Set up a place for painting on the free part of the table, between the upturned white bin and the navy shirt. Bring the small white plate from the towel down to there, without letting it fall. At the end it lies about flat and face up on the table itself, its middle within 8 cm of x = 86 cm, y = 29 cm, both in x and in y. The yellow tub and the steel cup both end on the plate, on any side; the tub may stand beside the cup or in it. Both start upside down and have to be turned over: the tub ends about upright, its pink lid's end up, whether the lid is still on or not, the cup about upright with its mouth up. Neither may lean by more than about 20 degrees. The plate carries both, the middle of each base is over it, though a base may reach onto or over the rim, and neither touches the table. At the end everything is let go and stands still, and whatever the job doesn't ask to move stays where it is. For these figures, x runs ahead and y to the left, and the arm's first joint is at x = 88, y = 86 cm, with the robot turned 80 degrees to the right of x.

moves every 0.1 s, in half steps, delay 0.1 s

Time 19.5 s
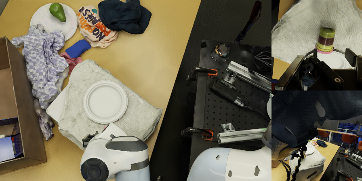C573 R466767292497592539401502489064e582666265

R509486550449464498500
R506482552451464501494
R505480549452464503494
R504478551452462508489
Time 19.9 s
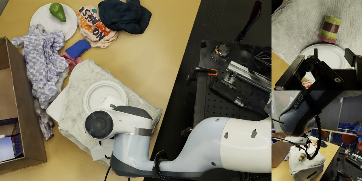C573 R466764301494599515405499469058e580654277

R504478553454462508494
R503482559455462511487
R502486563457460512493
R502494567460460515486
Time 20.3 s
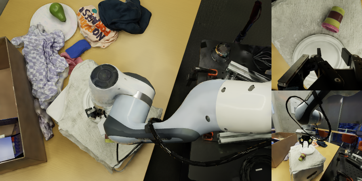C573 R465761309490599494412489454046e578647290

R504502570462458516493
R506508569465458514487
R505512570466456515493
R501514571470456517490
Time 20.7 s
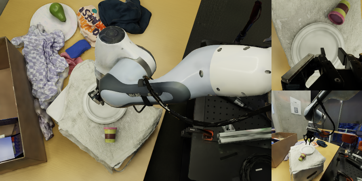C573 R466760321486595471427471438029e576644305

R495514571474456518500
R491516574478454517494
R486522576482454519500
R485528580485452518500
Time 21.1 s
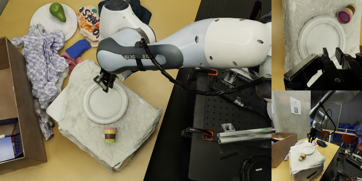C573 R466757332485589457447457428022e574646316

R482536581487450518500
R482538558491464512500
R481540555494466511500
R484540547496468509500
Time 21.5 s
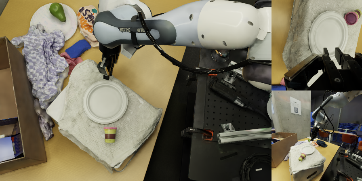C573 R466757341487586451465449421022e571650324

R486540544496470509500
R488546543499468508500
R492552538500468506500
R494554532500470504500
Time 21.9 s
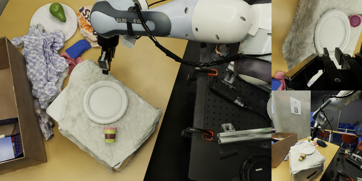C573 R464758346489584447483446418022e568655329

R495552524502476501500
R498552516503480499500
R498552510503484499500
R500554504503484499500
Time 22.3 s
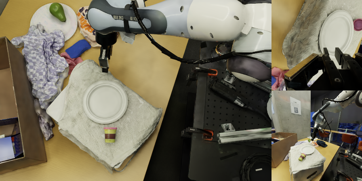C573 R463760348491584446492445417022e566659331

R503556503501484498500
R504552506501486496500
R505546510502490494500
R506540513502494494500
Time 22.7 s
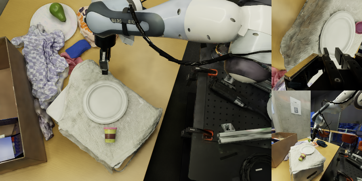C573 R463763347493584446498446416022e565661331

R506536513502496494500
R507536511502498494500
R507536511502498494500
R507534511
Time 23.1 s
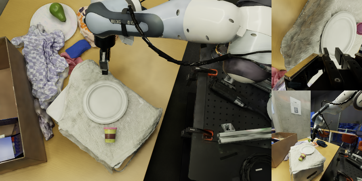C573 R463765347494584446499446416022e565662332

R503524510
R502512507
R499500504
R499494502
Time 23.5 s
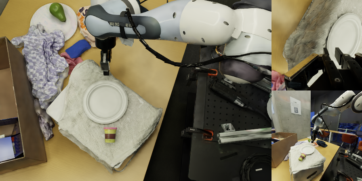C573 R464769348496584446499446416022e563665332

R500492500
R501494498
R503498497
R504498495
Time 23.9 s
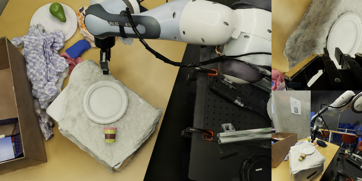C573 R463768349496585447499447415022e563665332

R504498495
R504498495
R503498497
R503498497
R503500497
R504500500
R503498499
hold
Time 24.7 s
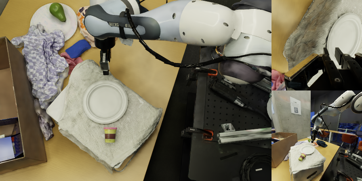C573 R464768349496585447499447415022e563665332

R501496498
hold
hold
hold
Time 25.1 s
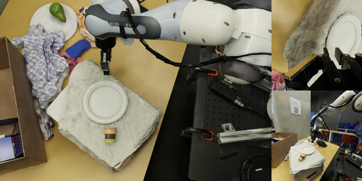C573 R464768348496584447499446416022e564665332

hold
R496502500
R496502500
R494512493
R492522486
R491534479503500499500
R489546472
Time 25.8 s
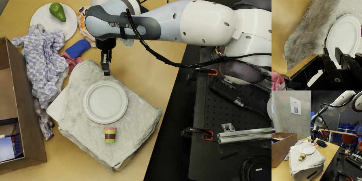C573 R465769347497585447499447415022e563665331

R487550472
R487554474
R486548480
R487542484
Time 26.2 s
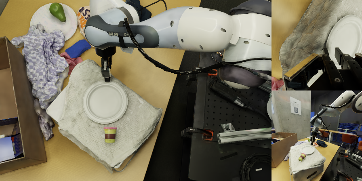C573 R465774343498585448499448415022e563666329

R486530491
R487522495
R485514499
R487512499
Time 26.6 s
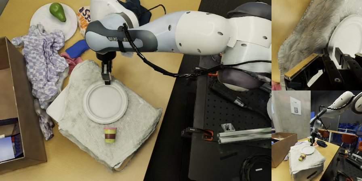C573 R464777341498585448498448415022e562667328

R489510500
R491508501
R493504502
R492502503
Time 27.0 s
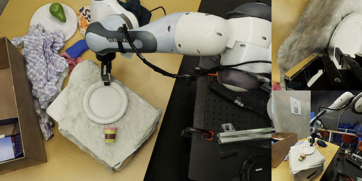C573 R464778341497585448498448415022e562668328

R494502504500500500478
R494502504500500500478
R497502503500500500481
R499500502500500500485
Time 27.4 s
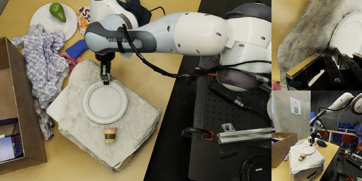C573 R463778341496585448498447415015e561668329

R502500501500500500485
R503500499500500500485
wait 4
R503488499
R503476499
R504458500
R504440500
R521432512498504499490
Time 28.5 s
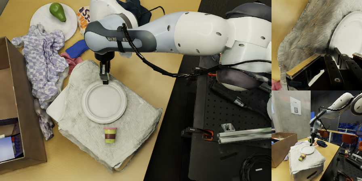C573 R462777342496585448499447415015e562668329

R538430525497508497490
R566446540495514496490
R589460549493518495490
R594470546493520497490
